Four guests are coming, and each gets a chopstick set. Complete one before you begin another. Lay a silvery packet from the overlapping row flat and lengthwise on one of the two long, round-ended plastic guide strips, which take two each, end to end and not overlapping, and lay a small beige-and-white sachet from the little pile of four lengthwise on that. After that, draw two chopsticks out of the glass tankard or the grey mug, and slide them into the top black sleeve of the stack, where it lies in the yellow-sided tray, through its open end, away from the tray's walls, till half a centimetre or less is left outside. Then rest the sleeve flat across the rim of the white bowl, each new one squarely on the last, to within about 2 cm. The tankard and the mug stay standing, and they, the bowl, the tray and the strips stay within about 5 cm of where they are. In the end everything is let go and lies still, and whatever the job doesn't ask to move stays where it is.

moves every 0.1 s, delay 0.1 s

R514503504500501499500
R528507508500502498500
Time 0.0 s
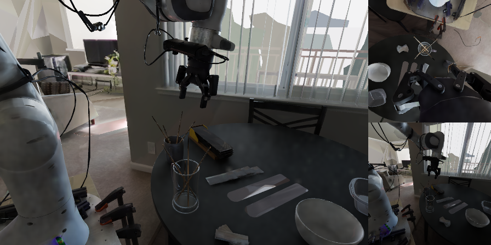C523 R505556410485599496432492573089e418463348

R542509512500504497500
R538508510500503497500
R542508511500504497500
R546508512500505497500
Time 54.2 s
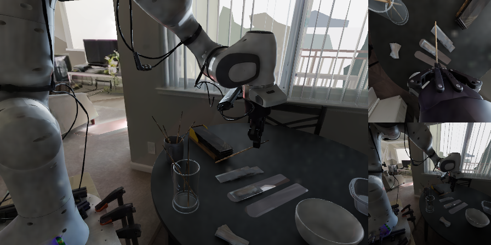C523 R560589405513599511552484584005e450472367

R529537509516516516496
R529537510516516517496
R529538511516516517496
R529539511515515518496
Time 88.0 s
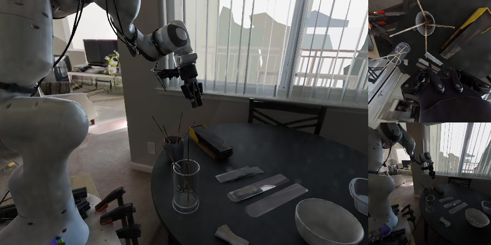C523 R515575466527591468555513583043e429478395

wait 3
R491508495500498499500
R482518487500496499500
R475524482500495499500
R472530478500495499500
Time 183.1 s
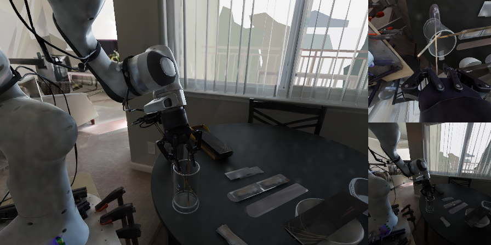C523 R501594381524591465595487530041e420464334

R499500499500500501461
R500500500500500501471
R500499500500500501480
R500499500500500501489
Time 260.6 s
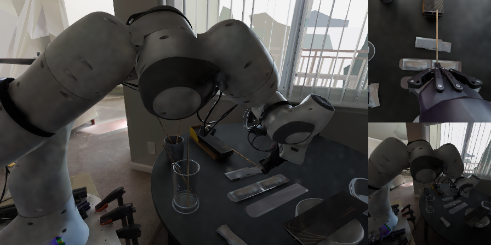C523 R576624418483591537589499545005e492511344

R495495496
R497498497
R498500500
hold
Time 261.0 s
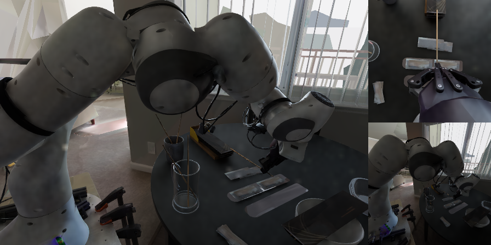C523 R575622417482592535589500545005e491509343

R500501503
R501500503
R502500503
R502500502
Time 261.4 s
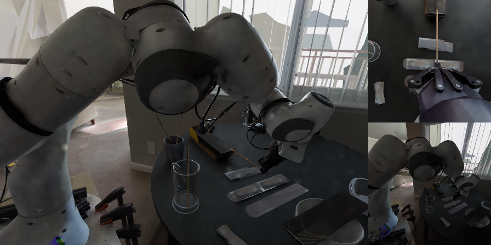C523 R574622417481591536589501545005e491509343

R502501501
R502501501
R502501501
R502501501
R502501501
R502501501
R502501501
R502501501
R502501501
R502501501
R504506501
R505511502
R505513502
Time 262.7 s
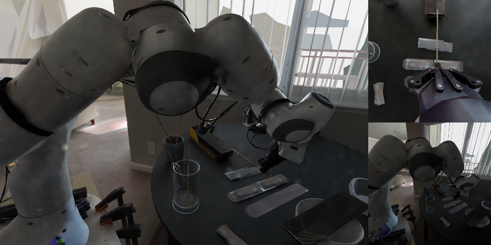C523 R574622417481591537590501545005e491510343

R505514502
R505513503
R505512504
R505510504
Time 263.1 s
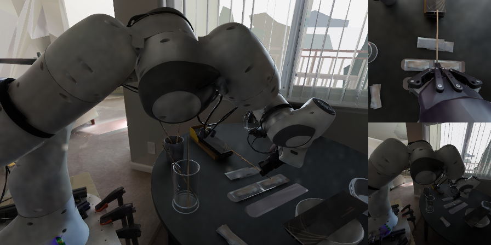C523 R575626418480590538590501544005e493513343

R504508504498498498496
R503507504498499497496
R503505503498499497496
R503505502497499497496
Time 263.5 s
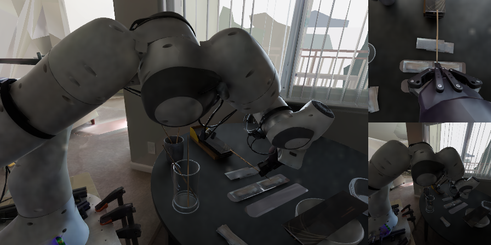C523 R575627419480590539590501544005e493514343

R502504500497499498496
R503504500497499498496
R503504499497499498496
R503504498497499498496
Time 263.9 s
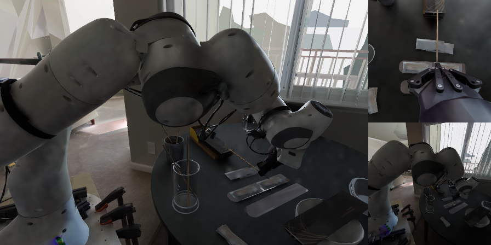C523 R574627420480590539590501545005e493514344

R503503498497499498496
R503502498498499498496
R502501498
R501500498
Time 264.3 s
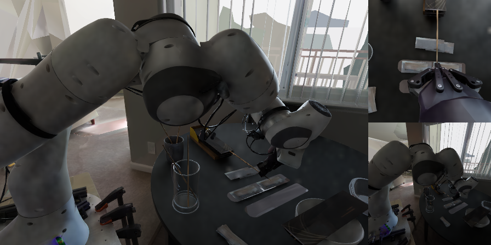C523 R575628420481591537589500545005e493514345

R500499498
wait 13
R498500500
R498500500
R498500500
R498501501
R497501501
R498501501
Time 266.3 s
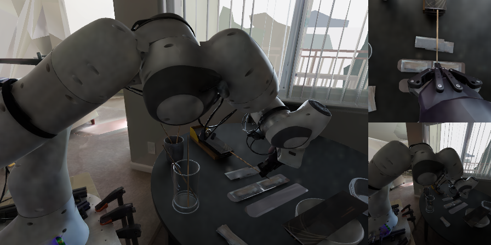C523 R575628420481591536589500546005e493514345

hold
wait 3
R500501502
R499501503
R499501503
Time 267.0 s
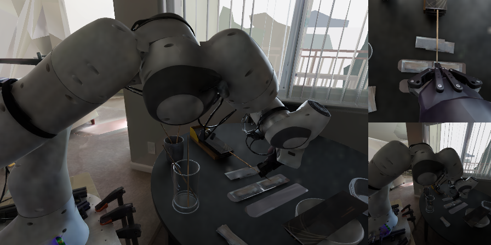C523 R575629420481591536589500546005e493514345

R500501502
R500500502
R501500502
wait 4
R500501502
R499502502
R499502502
R500502502
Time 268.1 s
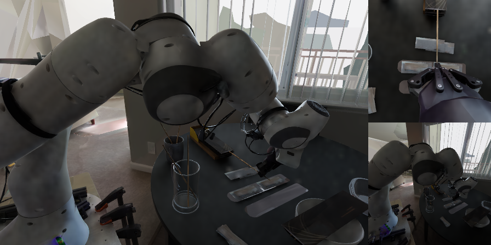C523 R574629421481591537589500545005e493514345

R500502501
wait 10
R501502500
R501503500
R501502500
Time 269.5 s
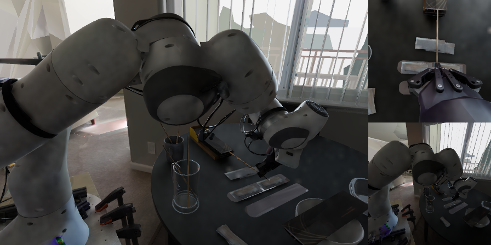C523 R574629421481591537589500545005e493514345

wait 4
R501500501
R500500503
R500500502
hold
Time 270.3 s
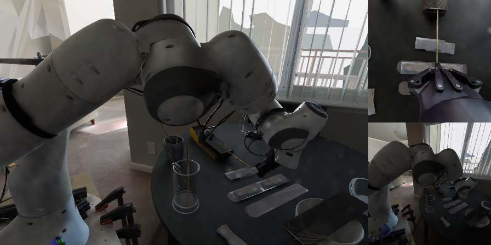C523 R574630421481591537589500546005e494515345

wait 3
R500500501
R500500503
R499499505
R498499506
R498499505
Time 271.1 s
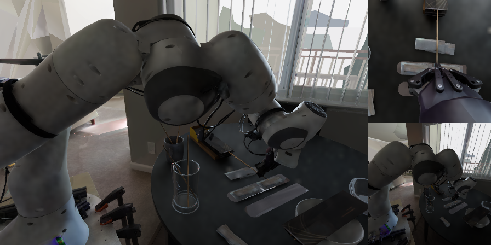C523 R574630422481591536589500545005e494515346

R498499503
R499500502
hold
hold
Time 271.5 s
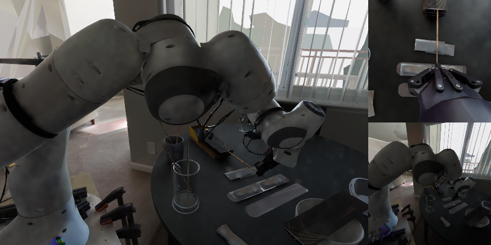C523 R574630423481591536589500545005e494515346

R500500499
R500500498
hold
hold
hold
hold
R500500500
R499501501
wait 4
R499500502
R498500503
R498500503
R499500503
R499500502
hold
hold
hold
R499499502
R498499503
R498499502
R498499502
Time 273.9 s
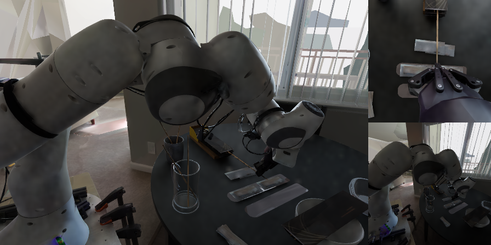C523 R573630424481591536589500546005e494515346

hold
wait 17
R499500501
R499500502
R498500503
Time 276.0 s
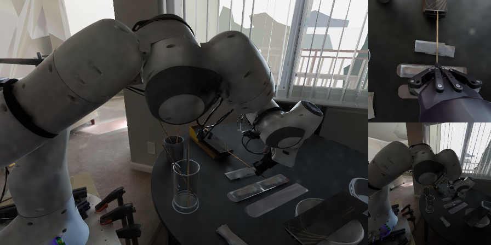C523 R573630424481591537589500545005e494515346

R498500505
R499500504
R499500503
hold
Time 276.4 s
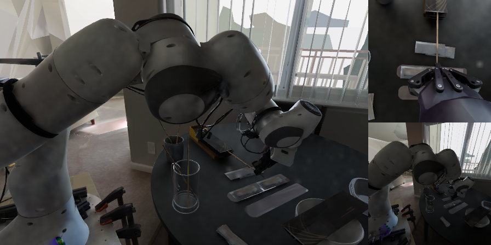C523 R572630425481591537589500546005e494514347

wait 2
R500499502
R499498504499500499496
R497498509
R495498512
R493500515
R493501516
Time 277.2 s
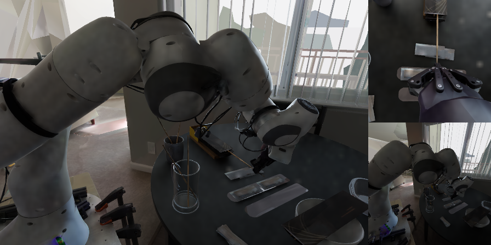C523 R571629427481591537589500545005e493514347

R495501511
R496501510
R497501509
R497501509
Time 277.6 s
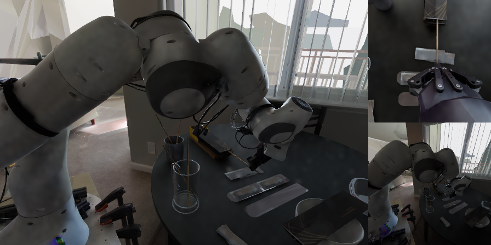C523 R569629431481591537589500545005e493513349

R497501509
R497501510
R496501510
R497501508
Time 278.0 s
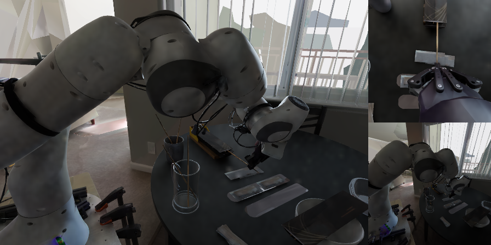C523 R568629434481591537589500545005e493513350

R498501505
R500501503
hold
hold
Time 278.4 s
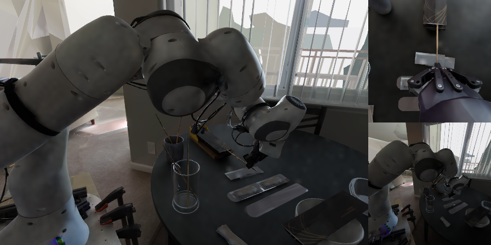C523 R567629435481591537589500545005e493513350

hold
hold
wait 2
R502501499
R502501498
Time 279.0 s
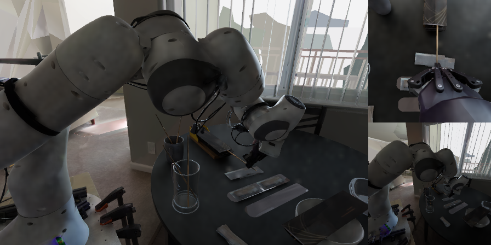C523 R567629436482591536589500546005e493513351

R502501498
R502500499
hold
hold
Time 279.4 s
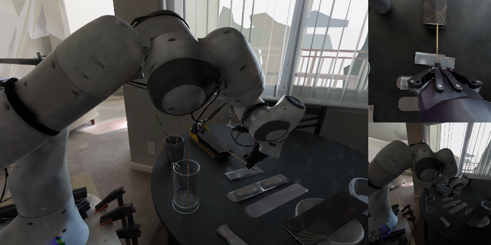C523 R567630435482592536589500545005e493513351

hold
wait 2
R500500500499500501520
R500501500499500501520
R504504491501501501518
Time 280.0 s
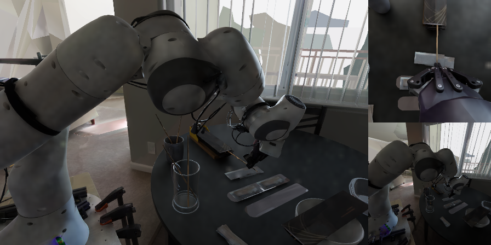C523 R567629435482592536589500545011e493513351

R507508481502501502509
R511511473504501503500
R511511472506501503500
R509510478506500503500
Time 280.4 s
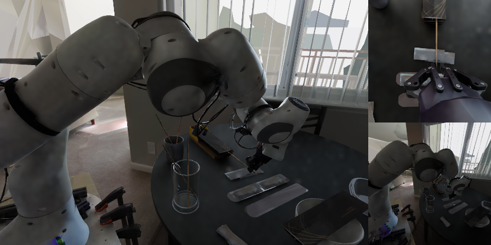C523 R570631430483592535590500543024e493513350

R507509483507499503500
R505507489507498504500
R504505493507498504500
R503504496507499503500
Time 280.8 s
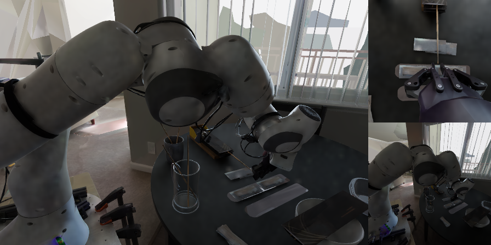C523 R573634423482591537590501543024e494516346

R503503497507499503500
R501502499507499503500
R499503502507498502500
R498505505506498502500
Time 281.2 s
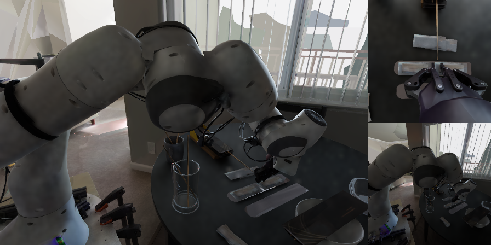C523 R575635420482591538591501542024e495518345

R497506507506498502500
R497505508506499502500
R498503508506499502500
R499501507506499501500
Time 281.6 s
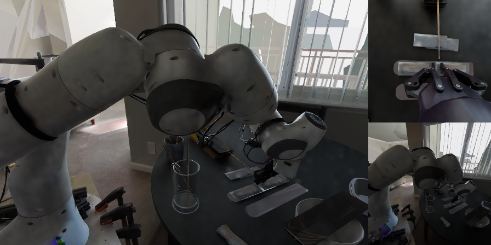C523 R574637420481590538590501543024e495519345

R500499507505499501500
R500499507505499501500
R500499507505499501500
R500499506505499501500
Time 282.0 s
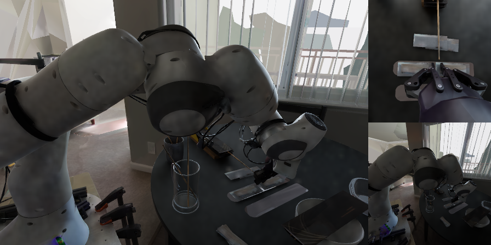C523 R574637421481590539590501543024e495519345

R499500503504499501500
hold
hold
hold
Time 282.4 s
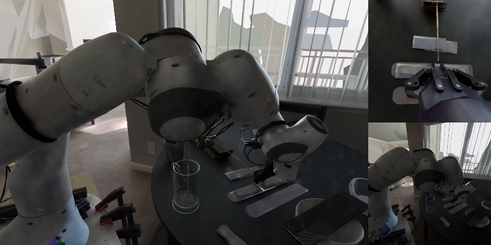C523 R574637422480588542590500543024e496521344

hold
hold
hold
hold
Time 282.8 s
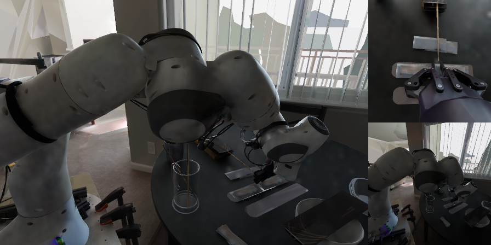C523 R574637422479588543590500544024e496521343

hold
R499500503499498500476
R498500506499497500476
R497499510499497500479
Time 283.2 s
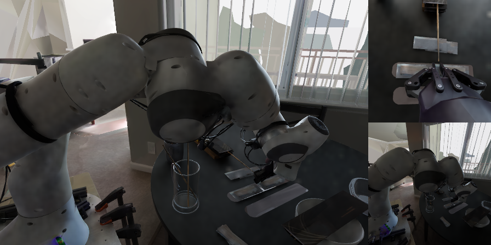C523 R573637422479588543590500544016e496521343

R497500512499498499489
R496500514
R495500514
R495500516
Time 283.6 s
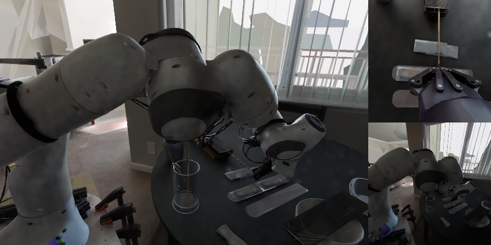C523 R572636426477588542589500546000e496521345

R494500517
R493500517
R493500518
R493500517
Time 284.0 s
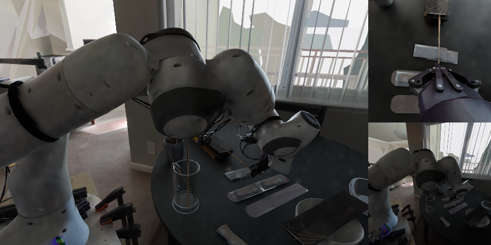C523 R570636430476588542588501548000e496521347

R493501515498502499500
R494501513498503499500
R496501508498503498500
R497501507498503498500
